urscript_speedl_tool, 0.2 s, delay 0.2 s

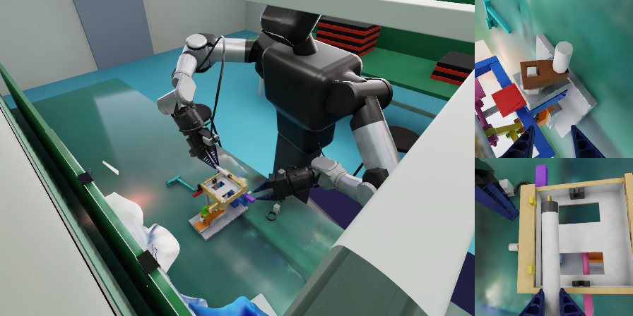R -81 661 716, 51 80 -32, -70 17 -69, 13. L 79 802 695, -87 48 5, 44 84 -32, 32. Camera 871, 0 65 76, 100 0 0

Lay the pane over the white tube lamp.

speedl(in_tool([-0.003, 0.043, 0.101, -0.07, -0.10, 0.02]), a=5) # right
rq_move(255) # right
speedl(in_tool([-0.083, 0.013, -0.035, -0.07, -0.19, -0.39]), a=5) # left
rq_move(186) # left
